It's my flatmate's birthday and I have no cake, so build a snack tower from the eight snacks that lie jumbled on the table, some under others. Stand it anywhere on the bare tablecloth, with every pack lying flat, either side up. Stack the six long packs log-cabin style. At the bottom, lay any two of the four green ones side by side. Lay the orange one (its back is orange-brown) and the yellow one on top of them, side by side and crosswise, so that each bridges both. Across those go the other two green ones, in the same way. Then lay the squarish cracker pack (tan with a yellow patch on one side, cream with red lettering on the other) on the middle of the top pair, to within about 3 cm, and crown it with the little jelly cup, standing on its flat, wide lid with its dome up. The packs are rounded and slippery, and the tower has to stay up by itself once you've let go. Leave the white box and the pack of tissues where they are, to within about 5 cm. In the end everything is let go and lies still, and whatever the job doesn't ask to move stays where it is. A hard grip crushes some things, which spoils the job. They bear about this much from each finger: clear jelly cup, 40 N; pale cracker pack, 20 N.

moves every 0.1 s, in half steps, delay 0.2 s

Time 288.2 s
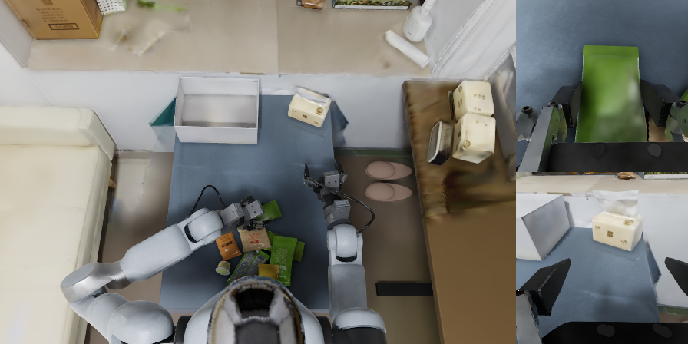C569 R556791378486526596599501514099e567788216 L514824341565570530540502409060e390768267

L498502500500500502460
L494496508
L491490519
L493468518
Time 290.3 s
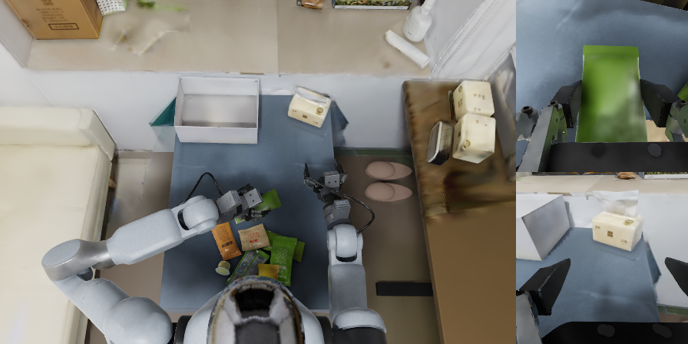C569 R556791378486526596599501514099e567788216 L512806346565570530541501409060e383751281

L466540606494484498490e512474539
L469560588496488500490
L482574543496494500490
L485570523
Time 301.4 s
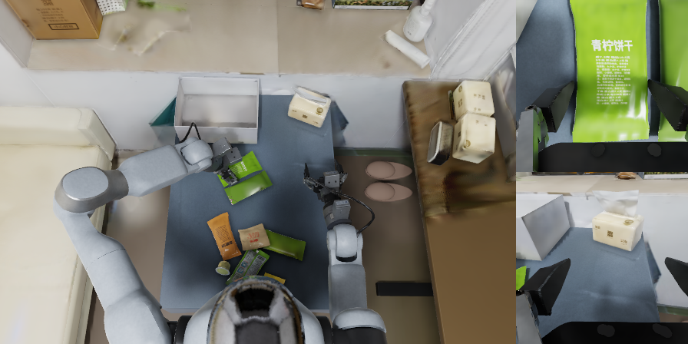C569 R556791378486526596599501514099e567788216 L484824379535592516545498411081e400706314

hold
hold
hold
hold
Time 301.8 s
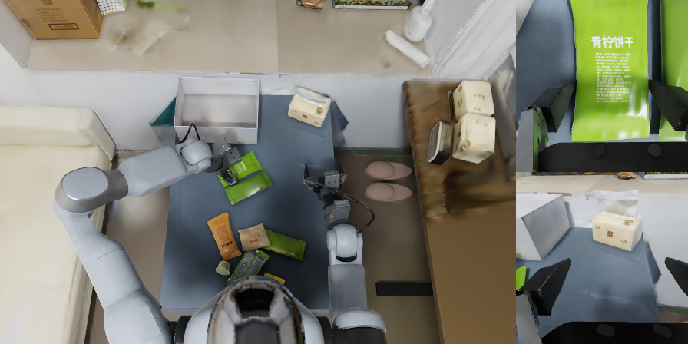C569 R556791378486526596599501514099e567788216 L483825379535592516545498411081e400706314

hold
L500482500
L500464500
L501442482498514502500
L500432462498528504500e502420492
L495442442498544506500e508412492
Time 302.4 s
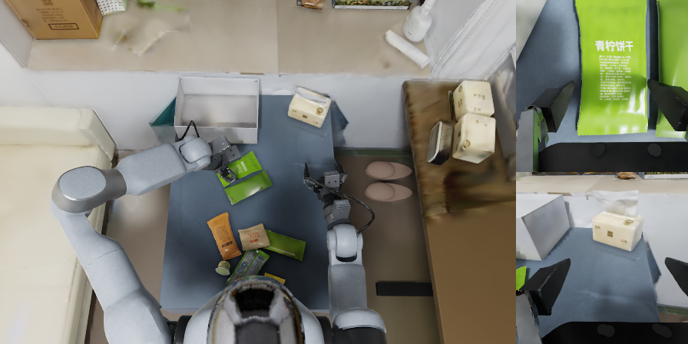C569 R556791378486526596599501514099e567788216 L483820378535593515544498410081e400702314

L490458424498556508500
L490474418497560510500
L492478422499560510500
L492484428501560510500
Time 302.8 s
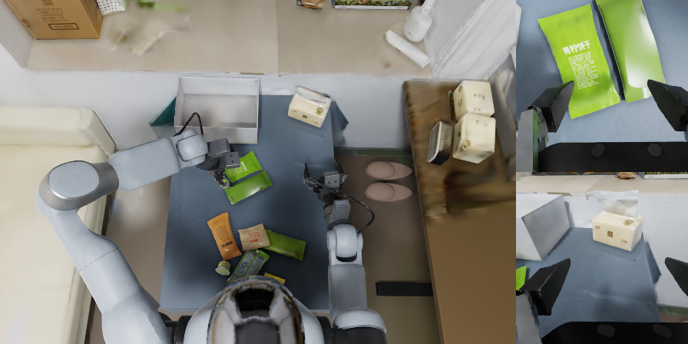C569 R556791378486526596599501514099e567788216 L482810367534594502513498401081e401689312

L490486428501558510500
L492488428501558510500
L492488428503560510500
L492492426503560510500e502484494
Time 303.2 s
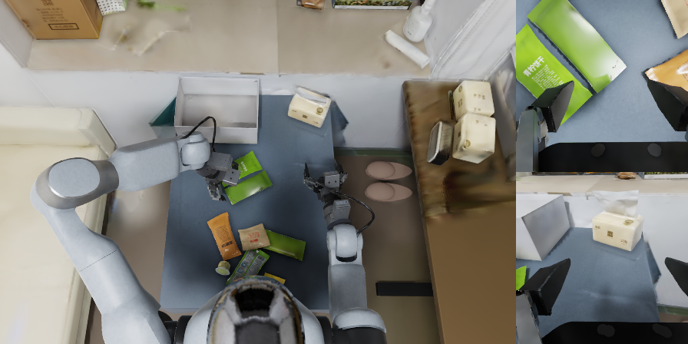C569 R556791378486526596599501514099e567788216 L480806353525596490471498404081e403680311

L492492424502560508500e498488494
L496490420504560506500
L494490418504560506500
L493490414504554506500
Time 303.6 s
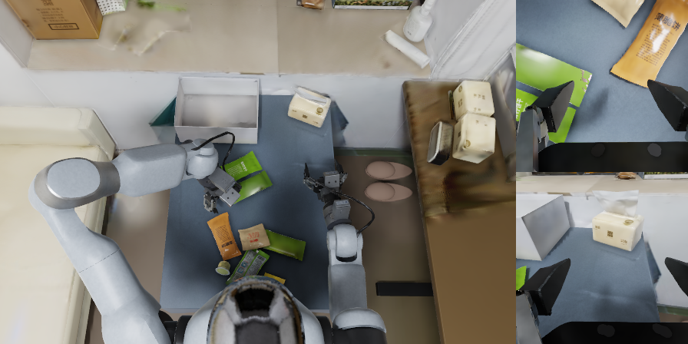C569 R556791378486526596599501514099e567788216 L478804340513598485433498425081e405676310

L490492418504550506500
L494492432502536504500e489492489
L497494446502524502500e485502491
L500498470502512500500
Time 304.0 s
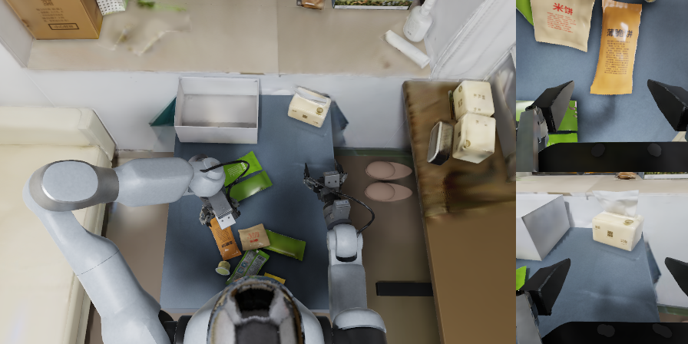C569 R556791378486526596599501514099e567788216 L476802325504599486411497454081e406670308

L501500484
hold
hold
hold
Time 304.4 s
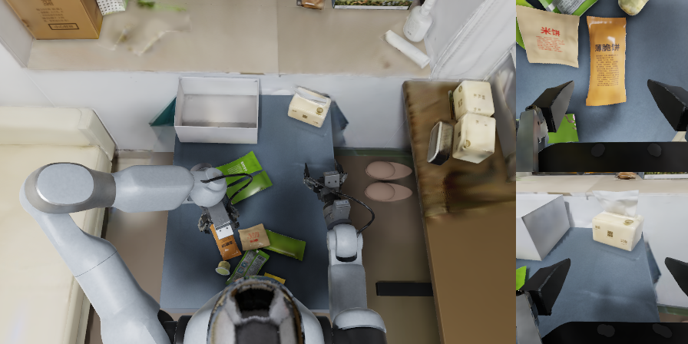C569 R556791378486526596599501514099e567788216 L476802320502599487408497461081e404671307

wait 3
L498524502498500498500
L496548504496500496500
L494576498490500495500
L498586496490502495500
L498580494494500498500
L500566492e501558522
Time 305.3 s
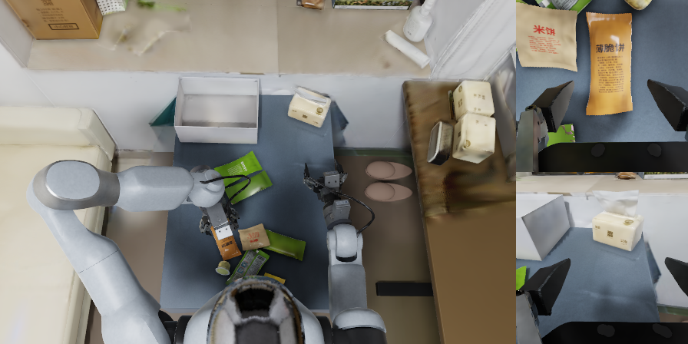C569 R556791378486526596599501514099e567788216 L476812320506598483407499462081e404677310

L502546492e499546514
L502534492
L502516498500500500460
L500508498500500500460
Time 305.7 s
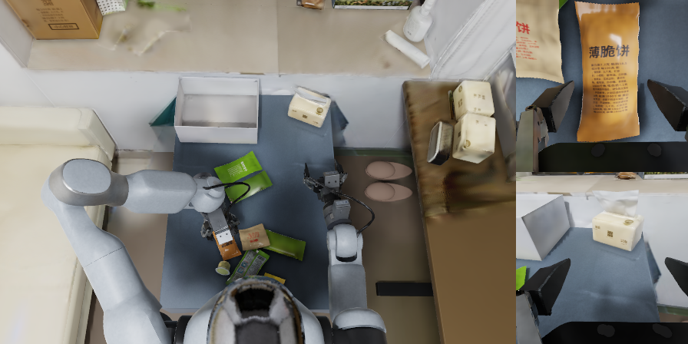C569 R556791378486526596599501514099e567788216 L476823318506598482407499462081e405687314

L498504500500500500460
L498504498498500500460
L498504498498500500460
L498504498498500500460
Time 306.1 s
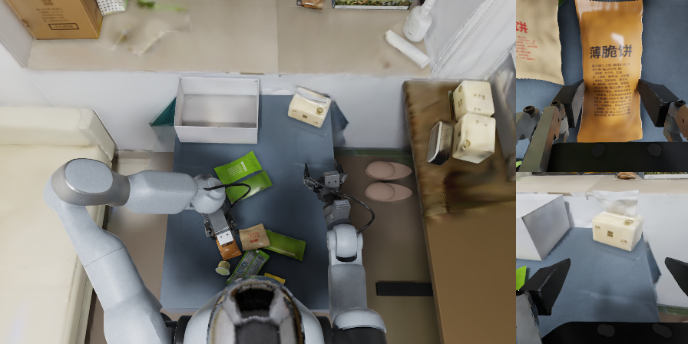C569 R556791378486526596599501514099e567788216 L477824318506598482407499462058e405688315

L498484498
L498466498
L500430502
L504408500
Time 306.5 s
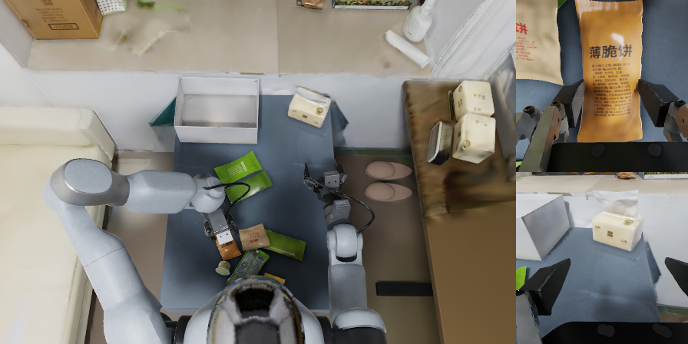C569 R556791378486526596599501514099e567788216 L476823318506598481407498462058e405687314

L504414502
L502432498e472476471
L502464496e479496483
L504486498
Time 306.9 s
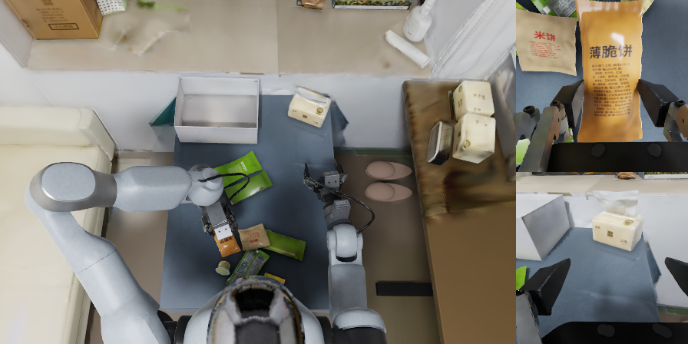C569 R556791378486526596599501514099e567788216 L476808319506598481407498462058e401679309

hold
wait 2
L509500518
L518500539498498500490
L534504580496494500490
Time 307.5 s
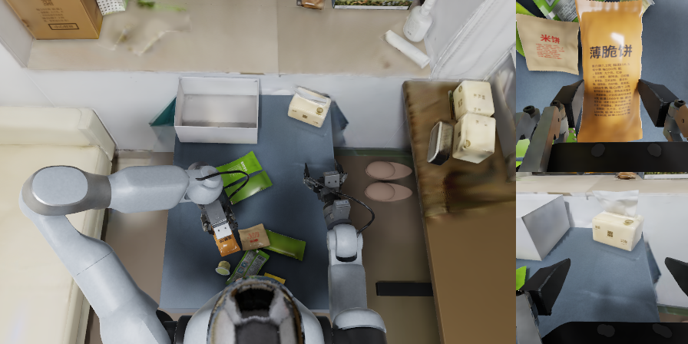C569 R556791378486526596599501514099e567788216 L477804319506598481407499463058e400679308

L542504606494492498490
L549504628494490498490e555548547
L549506634494488498490e559560547
L553506635492486496490
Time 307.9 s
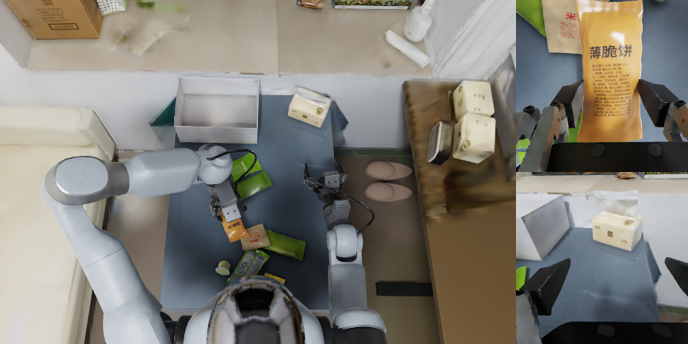C569 R556791378486526596599501514099e567788216 L484805332507597476408497460058e409682315

L549504636492486496490
L547506634494486496490
L545510630496488496490
L534530604498490498490
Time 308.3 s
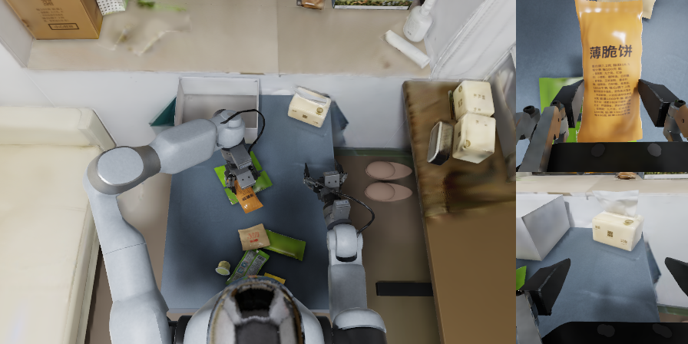C569 R556791378486526596599501514099e567788216 L494806356511595470411495455058e424694323

L525548585500492500490e575586514
L509558548e546576506
L505558524
L497542510
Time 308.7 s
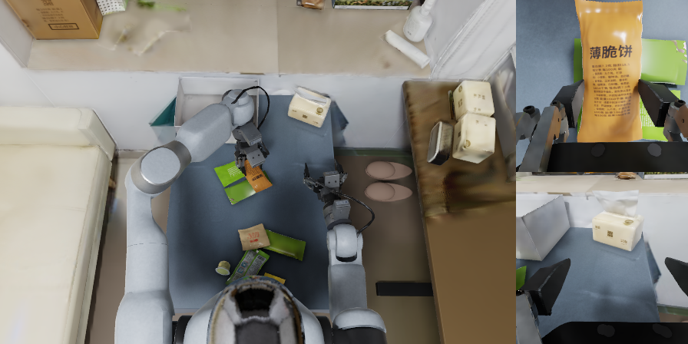C569 R556791378486526596599501514099e567788216 L501813373512594468413495452058e440708328

L500532504
L498516504500498500514
L498510502500498500510
L498508500500500500508
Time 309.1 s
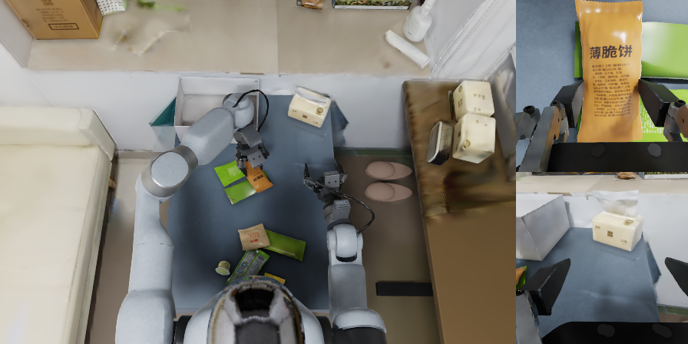C569 R556791378486526596599501514099e567788216 L502820375513594468413495450058e443715328

hold
hold
hold
hold
